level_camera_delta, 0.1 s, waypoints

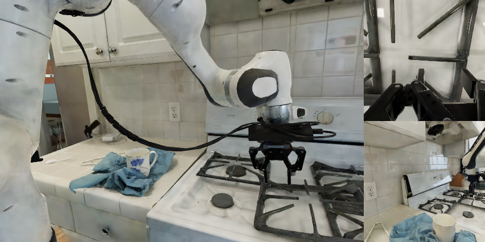R 249 303 532, 8 100 -3, -92 9 37, 50. Camera 377, -1 22 98, 100 6 0

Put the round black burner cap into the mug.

R453498510502504503509
